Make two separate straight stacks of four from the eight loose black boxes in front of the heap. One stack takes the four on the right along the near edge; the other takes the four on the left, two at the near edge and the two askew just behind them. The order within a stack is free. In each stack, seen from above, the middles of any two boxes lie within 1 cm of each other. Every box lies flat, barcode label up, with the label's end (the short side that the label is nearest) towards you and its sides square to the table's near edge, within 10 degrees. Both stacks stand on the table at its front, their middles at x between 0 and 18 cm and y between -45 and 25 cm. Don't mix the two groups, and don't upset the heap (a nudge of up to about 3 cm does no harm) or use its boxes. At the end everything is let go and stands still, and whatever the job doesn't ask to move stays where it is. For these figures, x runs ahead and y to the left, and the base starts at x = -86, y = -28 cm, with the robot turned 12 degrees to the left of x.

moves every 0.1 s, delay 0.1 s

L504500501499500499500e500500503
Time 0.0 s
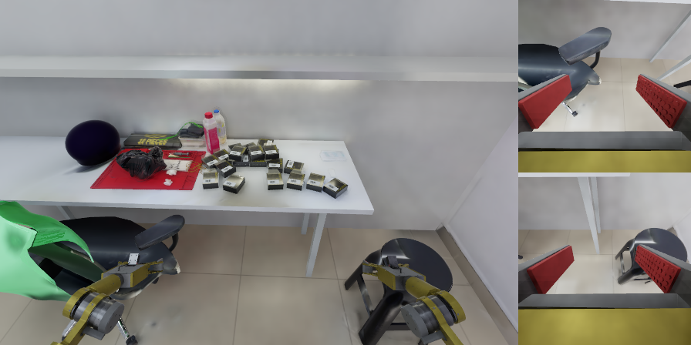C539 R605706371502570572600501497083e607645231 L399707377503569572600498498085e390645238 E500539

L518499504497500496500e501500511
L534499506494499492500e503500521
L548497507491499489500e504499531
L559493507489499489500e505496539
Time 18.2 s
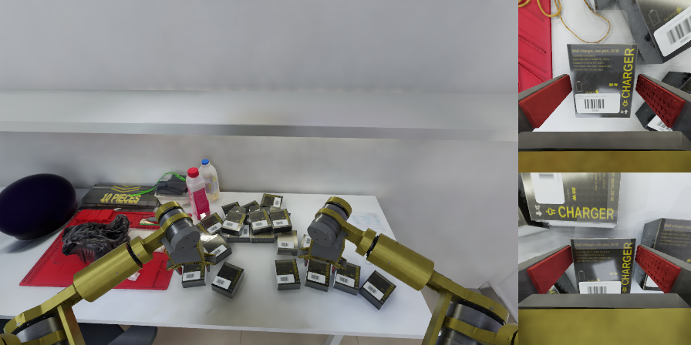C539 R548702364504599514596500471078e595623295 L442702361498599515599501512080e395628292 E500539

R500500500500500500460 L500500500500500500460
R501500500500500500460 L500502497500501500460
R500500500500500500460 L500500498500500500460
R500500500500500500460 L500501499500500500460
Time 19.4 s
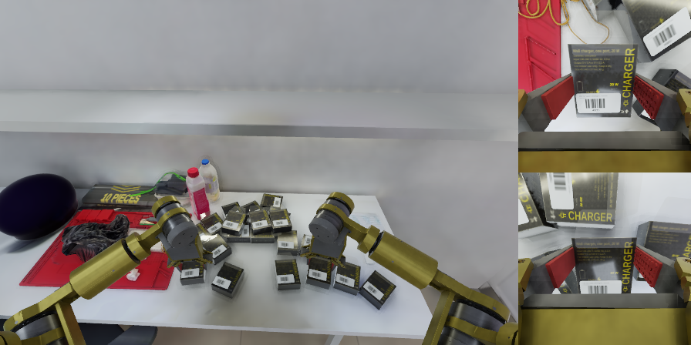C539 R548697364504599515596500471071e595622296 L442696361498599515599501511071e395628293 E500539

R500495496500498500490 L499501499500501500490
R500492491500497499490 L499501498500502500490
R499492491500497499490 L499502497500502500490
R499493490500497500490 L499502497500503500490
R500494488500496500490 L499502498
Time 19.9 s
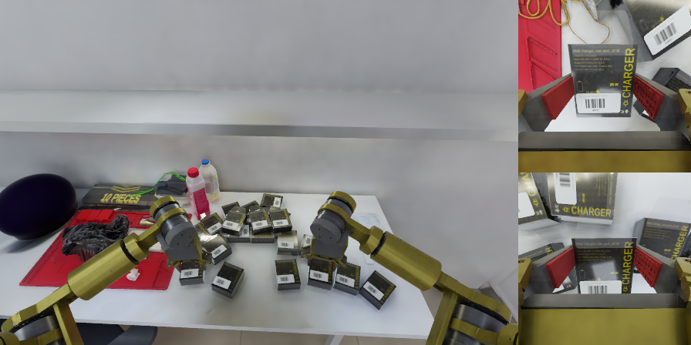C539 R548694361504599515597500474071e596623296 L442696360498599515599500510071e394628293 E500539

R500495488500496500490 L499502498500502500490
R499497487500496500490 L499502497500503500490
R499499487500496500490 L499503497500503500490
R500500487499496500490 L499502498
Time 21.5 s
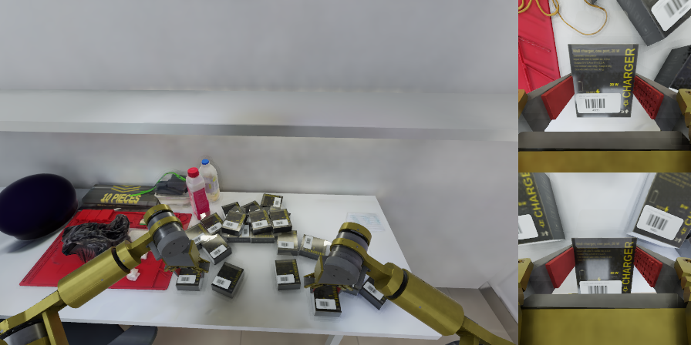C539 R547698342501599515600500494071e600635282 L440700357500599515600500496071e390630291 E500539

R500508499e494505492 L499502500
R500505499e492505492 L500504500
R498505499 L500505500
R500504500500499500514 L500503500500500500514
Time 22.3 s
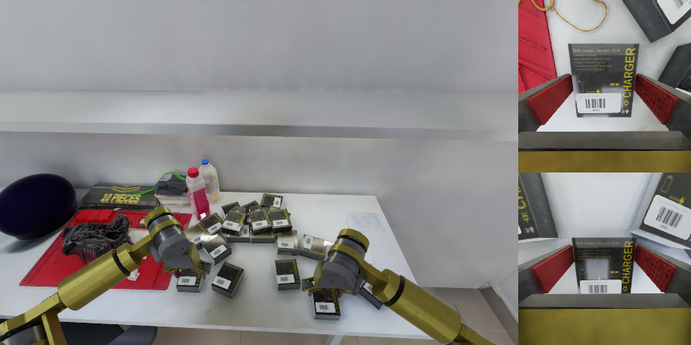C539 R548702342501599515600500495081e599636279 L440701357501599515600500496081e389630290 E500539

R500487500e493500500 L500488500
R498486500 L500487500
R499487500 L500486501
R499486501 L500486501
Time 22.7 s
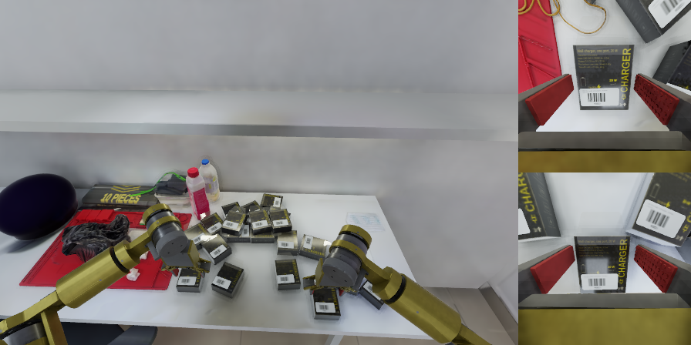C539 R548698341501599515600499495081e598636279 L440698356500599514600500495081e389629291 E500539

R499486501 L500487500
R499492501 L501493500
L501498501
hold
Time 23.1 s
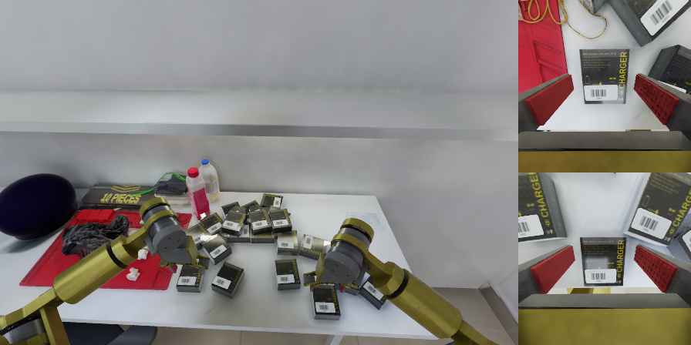C539 R548693341501599515600500495081e597635280 L440693356500599515600500495081e389628292 E500539

hold
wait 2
L502501501e501499502
L508502506499495500500e507495507
L515503513499490499500e515489513
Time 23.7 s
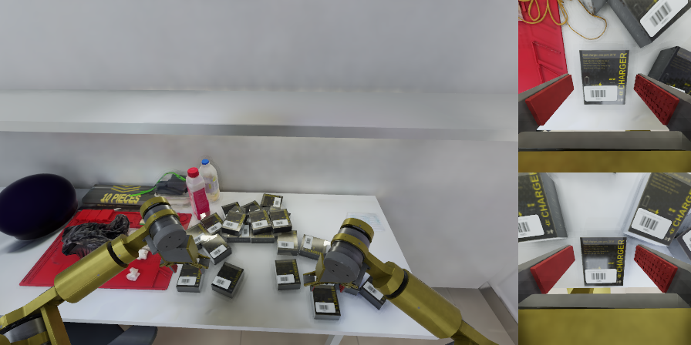C539 R548693341501599515600500495081e597635280 L440693357500599514600500496081e389628292 E500539

L521502518499487499500e521484518
L523502521498483500500e527478522
L525499524499481500500e530474523
L524497524500480500500e531471522
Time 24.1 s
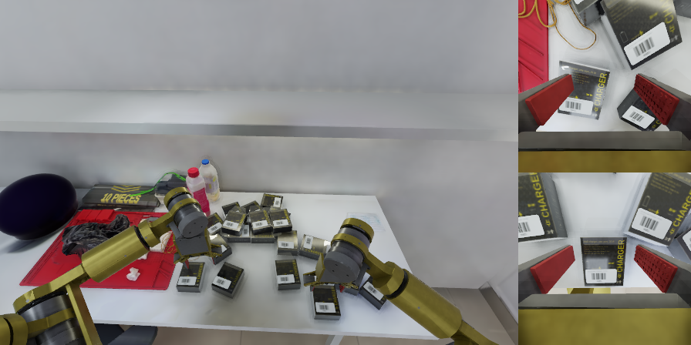C539 R548693341501599515600500495081e597635280 L448695364498599512598500518081e398621300 E500539

L522495523500479501500e531468521
L517493521501479502500e531467518
L514490519502481501500e527470514
L509491515501484501500e522474510
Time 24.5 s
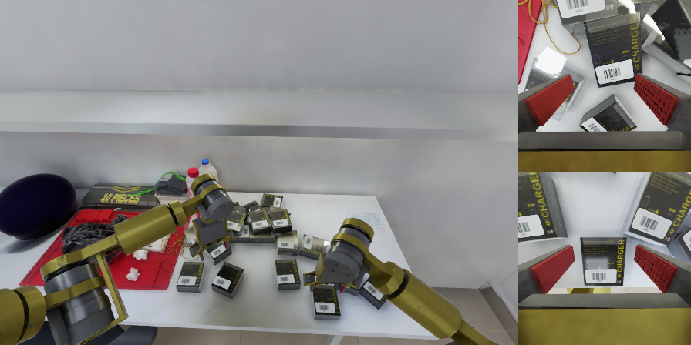C539 R548693341501599515600500495081e597635280 L458693374493599511585500552081e413607309 E500539

L505492511501488501500e518479507
L504494507501494501500e510488504
L501498503e504495501
hold
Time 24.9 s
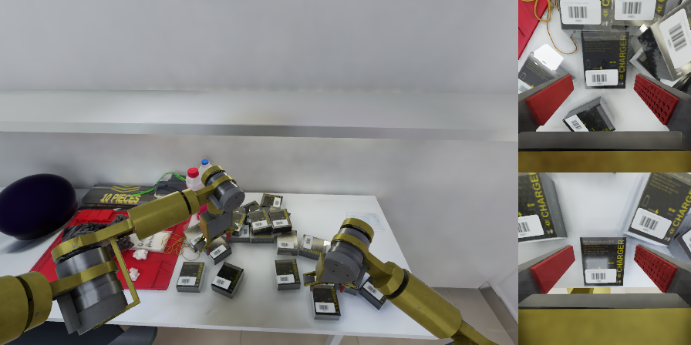C539 R548693341501599515600500495081e597635280 L461691378490599511577500564081e420599311 E500539

hold
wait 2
R496500502e498498503
R484502509499498500500e491492511
R470502516499495500500e483485520
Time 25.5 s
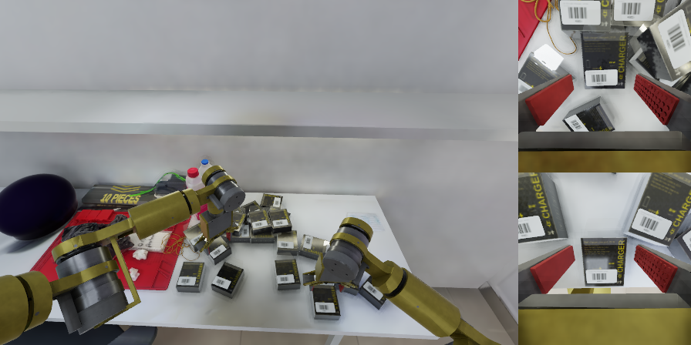C539 R546694342501599514600500495081e596634282 L461690378490599511577501564081e420599311 E500539

R462500522500495501500e479479525
R459499525500495501500e476475527
R462497524500496500500e474472526
R468496522501497499500e476473522
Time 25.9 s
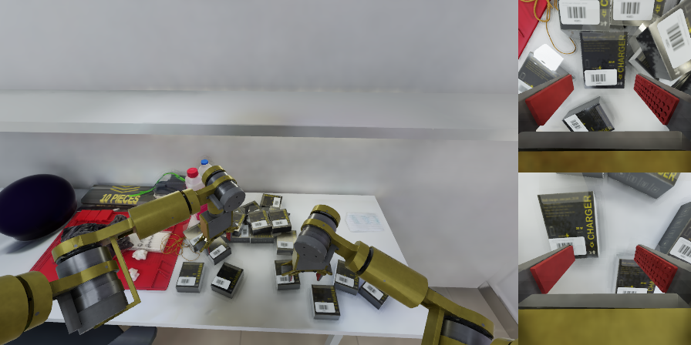C539 R530694352499599514600501503081e587626292 L461690378490599511577500564081e420599311 E500539

R476495518e481477517
R487496511e489485510
R495498504e496495504
hold
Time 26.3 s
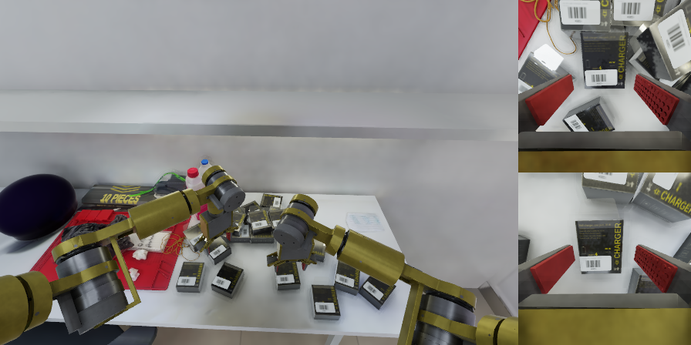C539 R522693358499599514600500505081e580617298 L461690378490599511577500564081e420599311 E500539

hold
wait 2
R498504500500499500500 L500506500
R496508500 L499512501
R495508500500498500500 L499512500501499500500
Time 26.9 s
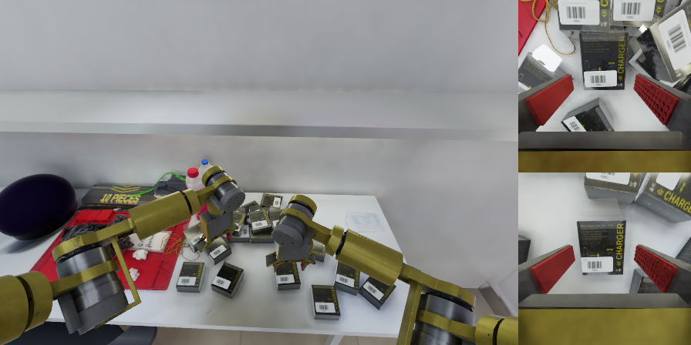C539 R521694358499599515600500505081e580617298 L461692379490599511577500564081e420599311 E500539

R498510500 L499512500
R502512500 L500514500
R503511500 L500512499
R501511499 L500512499
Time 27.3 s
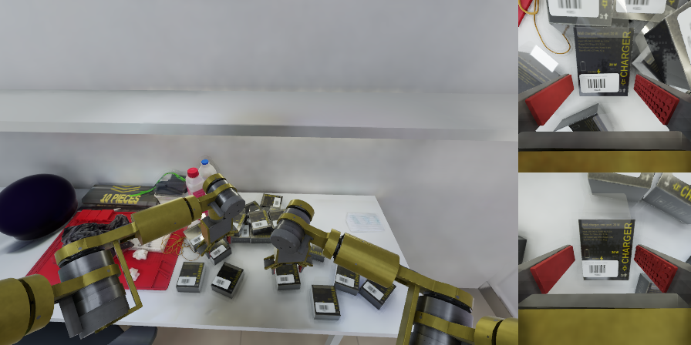C539 R519698358498599515600501507081e579617298 L460697379490599512576499565081e421600310 E500539

R501512499 L500513499
R501512500 L500512499
R501506500 L500506500
R500501500500500499460e496503496 L500501500500500500460
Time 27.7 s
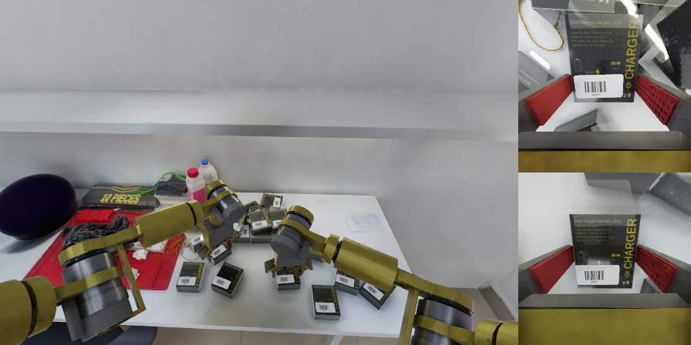C539 R520702358498599515600501507081e579619297 L460702379490599512576499565081e423600310 E500539

R500500500500500500460e496503496 L500500500500500500460
R498499499500500501460 L499500499499500500460
R500501500500500500460 L500500500500500500460
R500501500500500500460 L500500500500500500460
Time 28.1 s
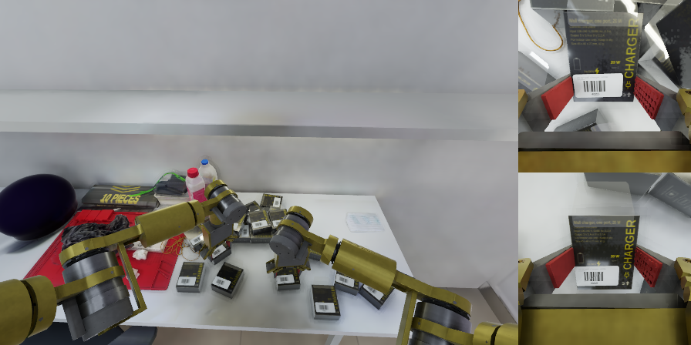C539 R520702359499599515600500507071e578619296 L461702379490599512576500565071e423600310 E500539

R501500500500500500460 L500501499500500500460
R500497500 L500495500
R500495500 L500489500
R500493500 L500487501
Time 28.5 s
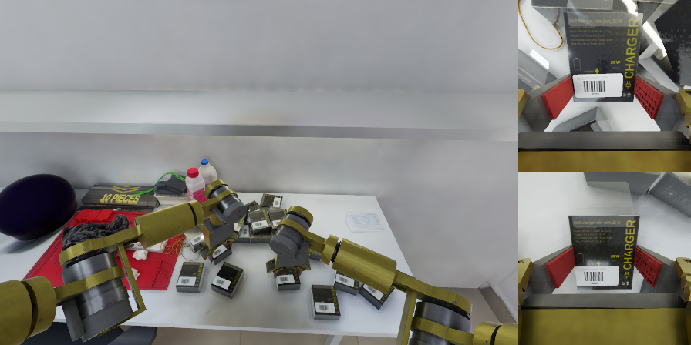C539 R520702358499599515600500507071e578619296 L461701378490599512576500565071e423601310 E500539

R500493500 L500487501
R500493501 L501487500
R500493501 L500488500
R500493500 L500488501
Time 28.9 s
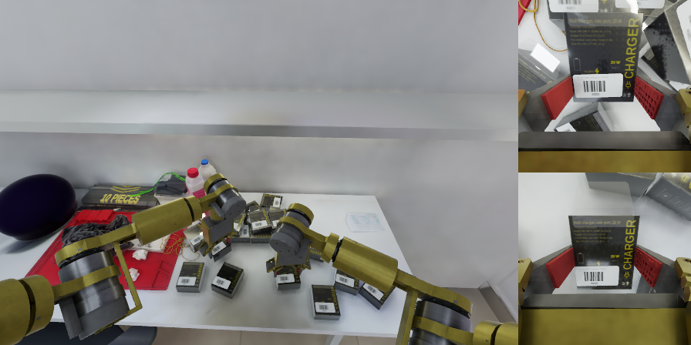C539 R520700358499599515600500508071e578619296 L461696378490599512576500564071e421601310 E500539

R500493500 L500487501
R500496500 L500492501
hold
hold
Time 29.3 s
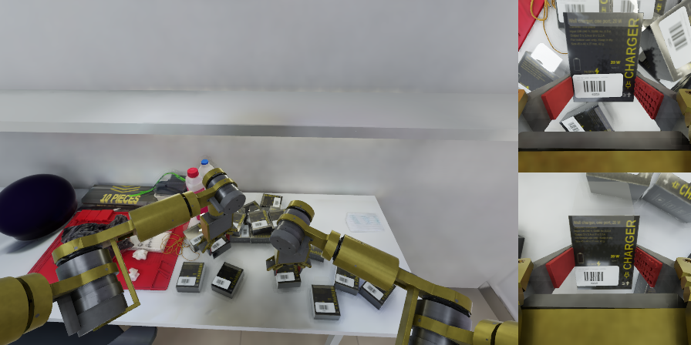C539 R520697358499599515600500508071e578618297 L461692378490599512577500564071e420600311 E500539

hold
R504497498 L497500495500504500490
R508494494500501500490 L494500491499507500490
R509493493 L492502490499507500490
R509494493500501500490 L492501490500507500490
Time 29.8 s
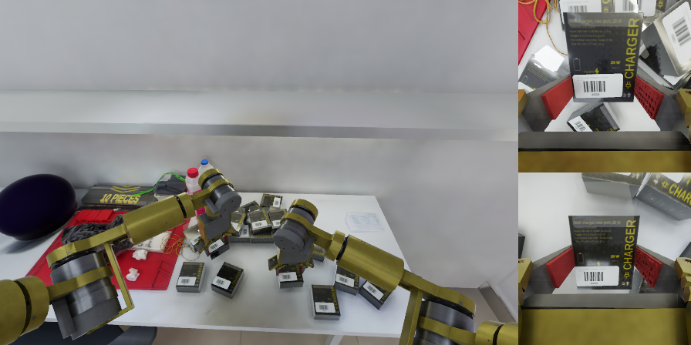C539 R522695357499599515600500507071e580620296 L459691377491599512580500559071e415603311 E500539

R509494494500502500490 L492501489500508500490
R509494494 L492501490500508500490
R509495493 L492501490500507500490
R510496492500501500490 L492500490500507500490e489517490
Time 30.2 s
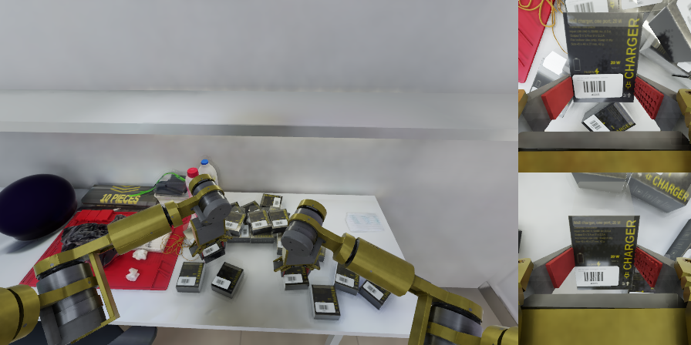C539 R526692353499599515600500505071e584622295 L456691372493599513587500550071e408609309 E500539

R511497492500502500490 L492501490500508500490e490518489
R510499492 L494502488500508500490
R510500492500501500490 L493501489500507500490
R511500492 L492501490500507500490
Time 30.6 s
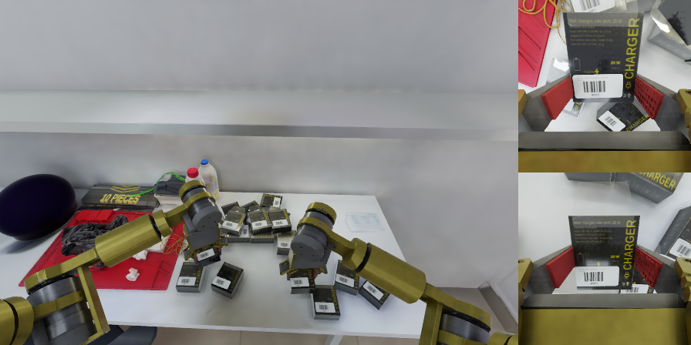C539 R529691350499599515600500503071e587625293 L453691368494599514592500540071e403614306 E500539

R511500492501502500490 L492500490500508500490
R510500492 L492500489500508500490e492514488
R510501492 L492501489500507500490e494516487
R511501493500501500490e503509489 L494502489499507499490
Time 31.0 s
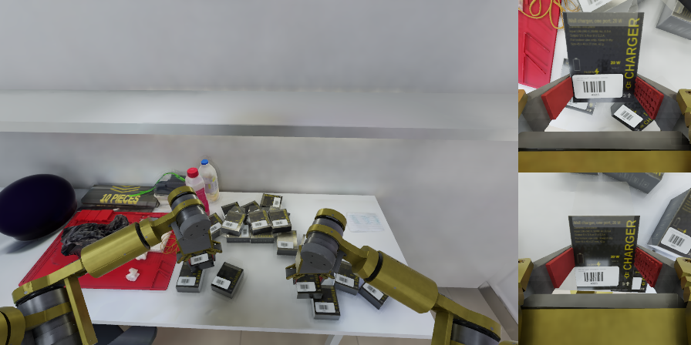C539 R534691346500599516600500501071e592628290 L449691363496599515596500527071e397619302 E500539

R511500492500502500490e501510488 L493501490500508500490
R510500491 L492500490500507500490
R510500492500501500490 L492500489500507500490e494512488
R511501492500502500490 L492501490500507500490e496513487
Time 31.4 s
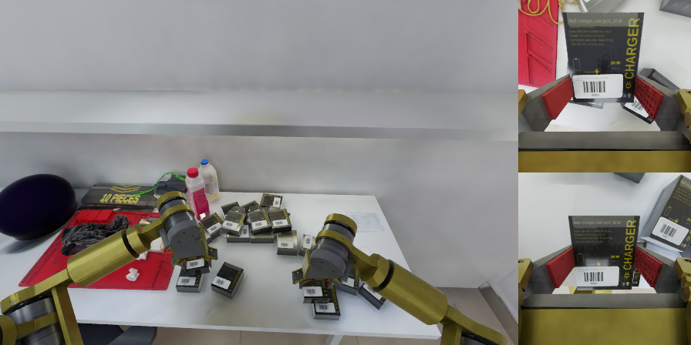C539 R538691343500599516600500500071e594631286 L447691360498599515598499518071e392622300 E500539

R511501492 L494502489500507500490
R510500492500501500490 L493500489500508500490
R510500492e501508489 L492500489500508500490
R511501492500502500490e500508487 L492501490500507500490
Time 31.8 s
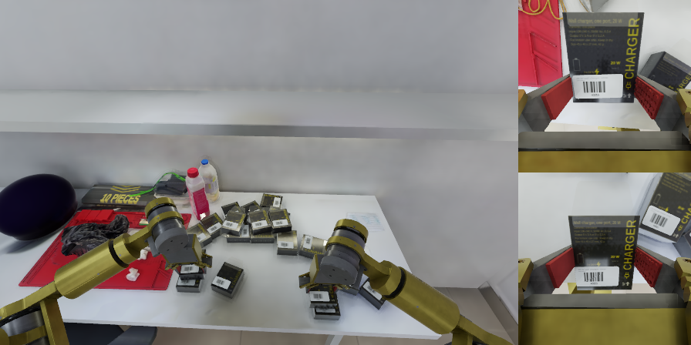C539 R543691340500599516600500497071e597634283 L444691355500599515600500506071e389625295 E500539

R509503492 L493503491500506500490e496509489
R507505494 L494505492500506500490e499510488
R504506497 L498507495
R501506499 L500506498
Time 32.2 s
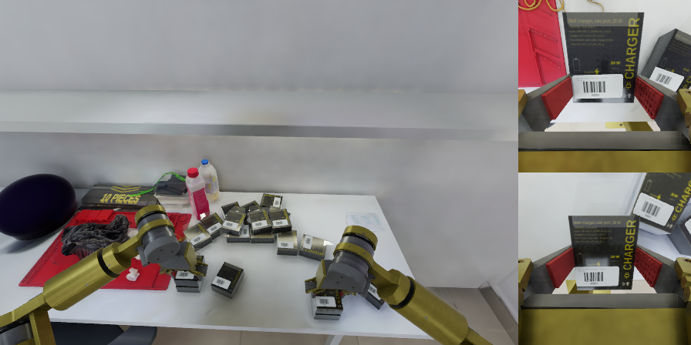C539 R547693336501599515600500495071e598637279 L441693351501599515600500494071e385629291 E500539

R501504500499500500514 L499503499500500500514
R501501500500500500514e493503495 L499501500500500500513
R500500500500500500513e493504494 L500500500500500500512e507504496
R499500499499501500507 L500500500500500500507e508505496
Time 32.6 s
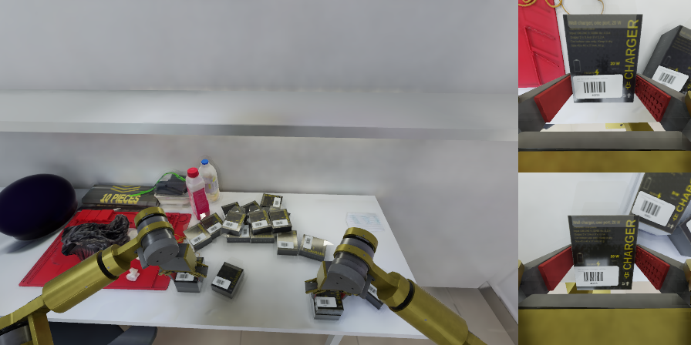C539 R548694336501599515600500495079e598637277 L440694351501599515600500494078e385629290 E500539

R500493500 L502494499
R500488500 L501488500
R500486501 L500486501
R499486501 L500486500
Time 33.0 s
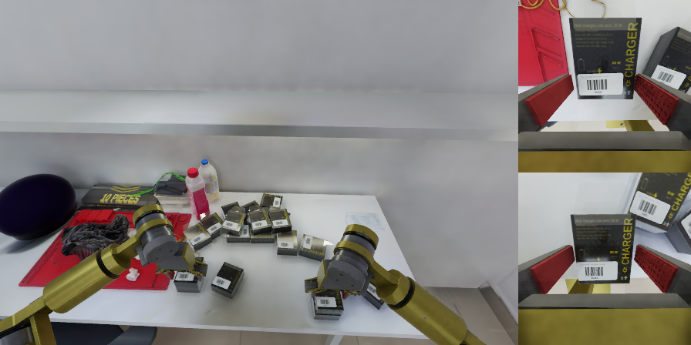C539 R548691336501599515600499495082e597637278 L440691350501599515600500494081e386630290 E500539

R499486500 L501486501
R500486500 L500487501
R500486501 L500486500
R499486501 L501486500
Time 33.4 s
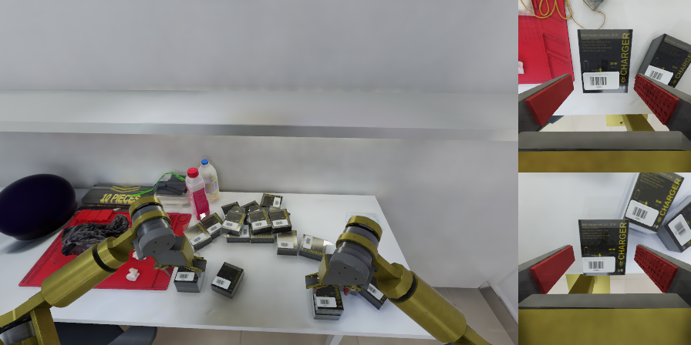C539 R548685336501599515600499495082e595636280 L440685350501599515600500494081e387628292 E500539

R499492500 L501492501
hold
hold
hold
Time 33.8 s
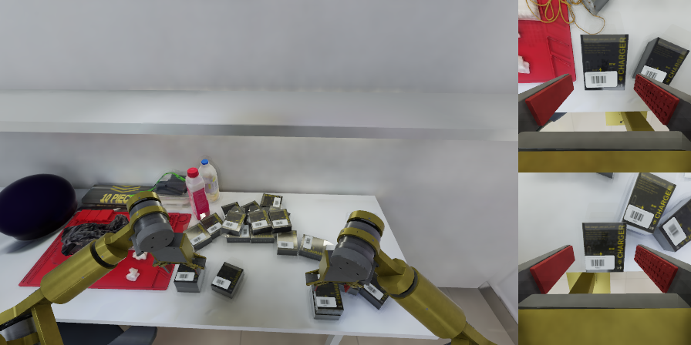C539 R548682336501599515600499495082e594635281 L440682350501599515600500494081e388627293 E500539

hold
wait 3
R509502504500505500500e505501499
R534507513500518500500e513502497
R563512521499532500500e522503494
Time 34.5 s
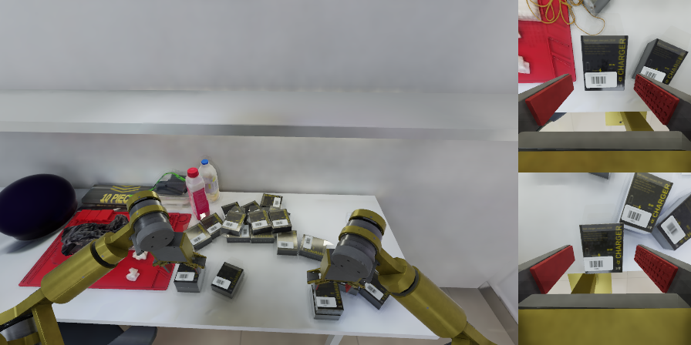C539 R548682337501599515600500492082e594635281 L440682351501599515600500495081e388627293 E500539

R581513522499540500500e527503493
R586511518500541500500e528502492
R576508512501536499500e524501492
R549504505501523499500e514500495
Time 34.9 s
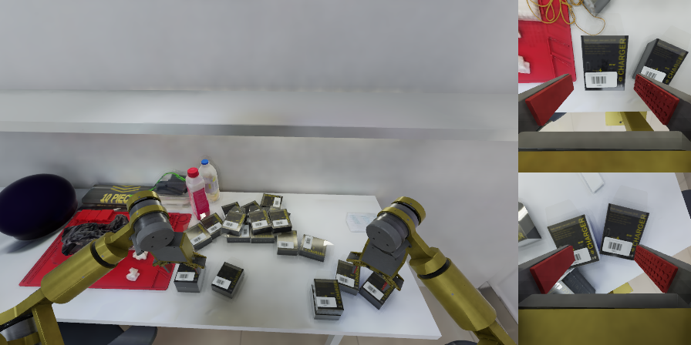C539 R584687346509599511575500434082e606636278 L440682351501599515600500494081e388627293 E500539

R519501501500508500500e505500498
R504500500
hold
hold
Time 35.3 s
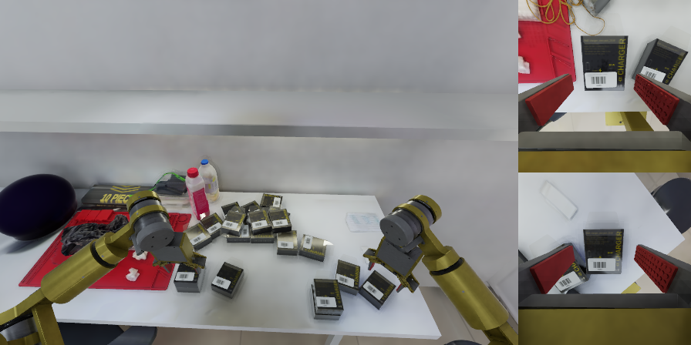C539 R593688346511599510565500424082e609636277 L440682351501599515600500495081e388627293 E500539

hold
L501501502500499500500e502499502
L503503508500496501500e505496506
L506504516500492501500e509491511
L508504523500489501500e512487515
L509505528500487501500e515484517
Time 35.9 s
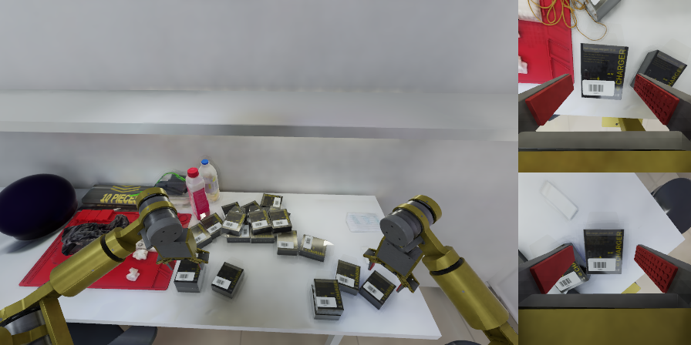C539 R593688346511599510565500424082e609636277 L442684356499599515600501504081e391625296 E500539

L509504532501485501500e516481519
L507503534502483501500e517478519
L505502535503482501500e518476519
L502501534502482502500e519475518
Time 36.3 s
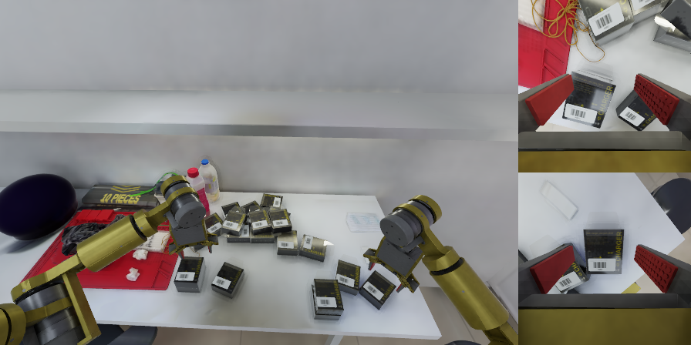C539 R593688346511599510565500424082e609636277 L445686370494599516596501529081e398616304 E500539

L500498533503483502500e520473517
L498496531504484501500e516475514
L496496526503485501500e515477512
L495495521503487501500e513480509
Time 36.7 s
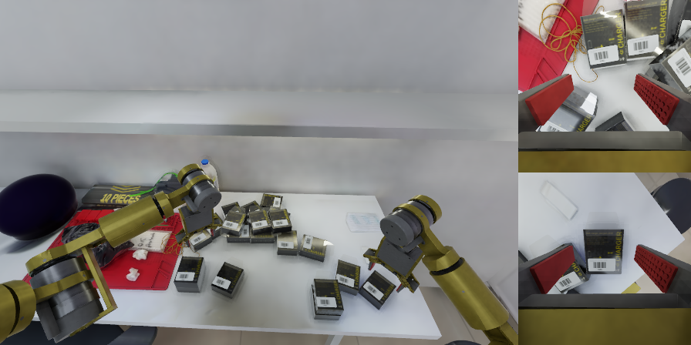C539 R593688346511599510565500424082e609636277 L445686383488598518585501553081e406606311 E500539

L496496516503491501500e509486506
L498497509501495501500e506491504
L499498503e502496501
hold
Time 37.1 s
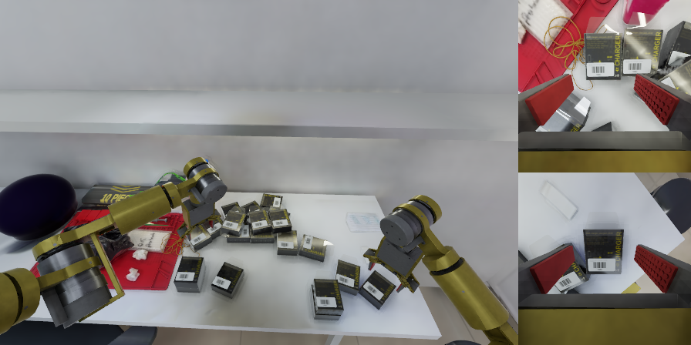C539 R593688346511599510565500424082e609636277 L444684389484597519578501562081e410600313 E500539

hold
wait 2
R499504502 L500506498
R499508503 L501512497501500499500
R499508502 L501512496
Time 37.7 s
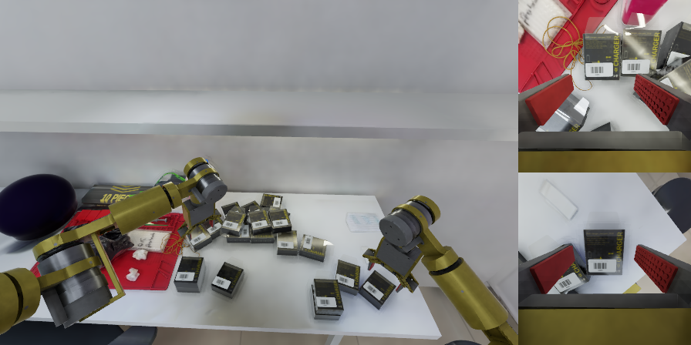C539 R593689347511599510565500424082e609636277 L445685389485597520578500563081e410600313 E500539

R500508502 L500513495
R500509501 L501513496
R500509501 L501512496
R501509500 L501512497
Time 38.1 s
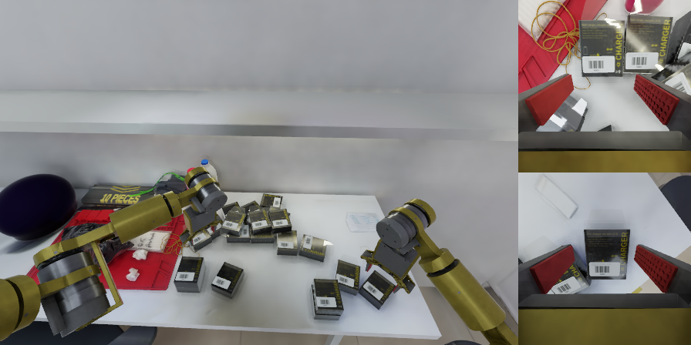C539 R593693348511599510565500424082e609637276 L445690387485597520578499562081e409604312 E500539

R502509498 L500514499
R502509498 L500513500
R501509499 L500512500
R501509499 L501513500
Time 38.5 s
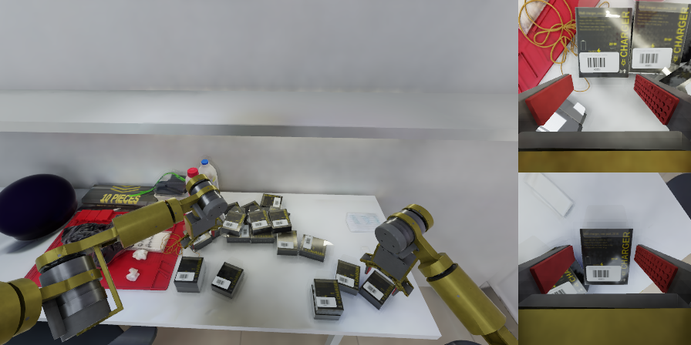C539 R593697348511599510565500424082e609638274 L445696387485597520578499563081e410605311 E500539

R501508498 L500513499
R501509499 L497510503
R500511500 L494508507
R500508499 L495505505
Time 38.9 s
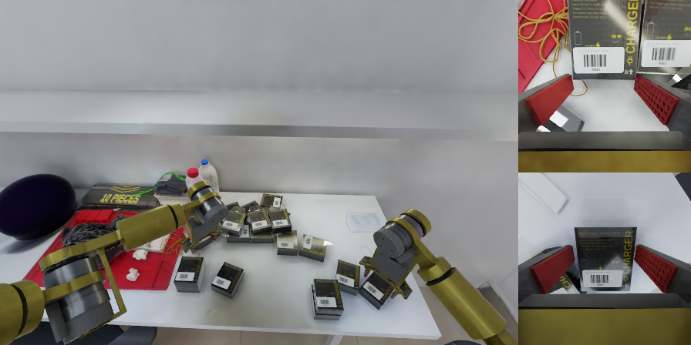C539 R593701347511599510565500424082e610638273 L444702387485597520578500563081e412605310 E500539

R500503499500500500460 L498502502500501500460
R500501500500500500460 L500500501500501500460
R500501500500500500460 L499500499500500500460
R503501500500500499460 L500500500500500500460
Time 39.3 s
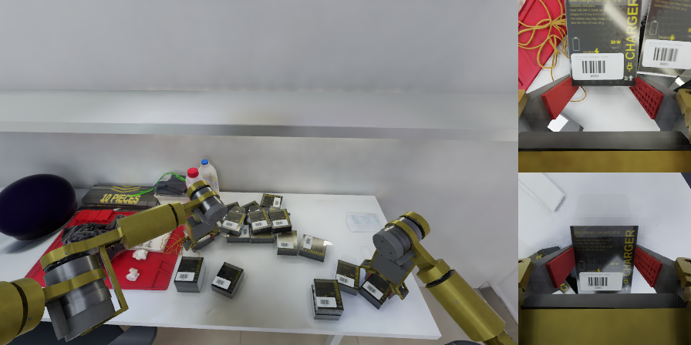C539 R593702347511599510565500424071e610639272 L444702389485597520579499562071e412604311 E500539

R501498499500500500460 L500500500500500500460e505501498
R500500500500500500460 L500500500500500500460
R500497500 L501496499
R500494500 L500489500
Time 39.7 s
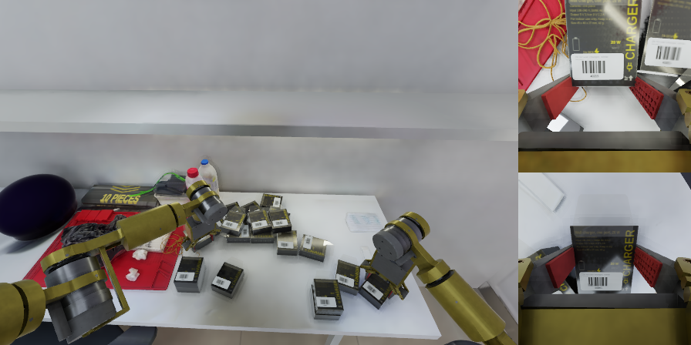C539 R593702347511599510565500424071e610639272 L444702389485597520579499562071e412605310 E500539

R500493501 L500487501
R500493500 L499487501
R500493500 L499487501
R500493500 L500487501
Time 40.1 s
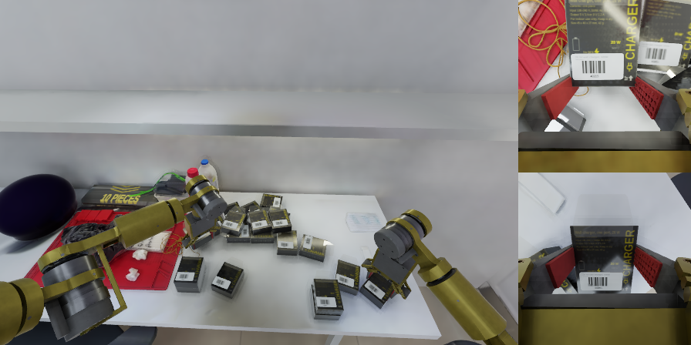C539 R594700347511599510565500424071e610638273 L444698388485597520579499561071e411605311 E500539

R499493500 L500487501
R499493501 L499487501
R500496501 L499493501
L500498501
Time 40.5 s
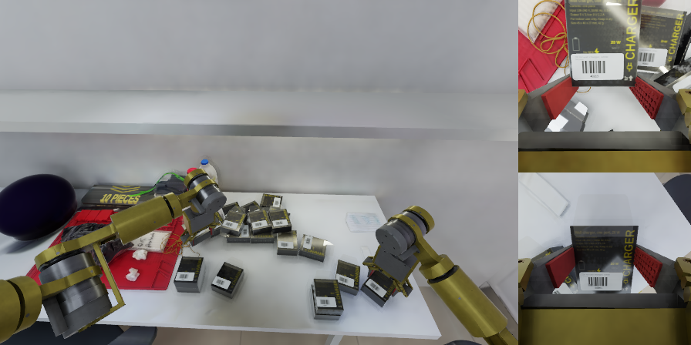C539 R594697347512599510565500424071e610638274 L444692388485597520579499561071e410604311 E500539

hold
hold
R496496499500499500490 L499496498500501500490
R493491498500497500490 L499491494500503501490
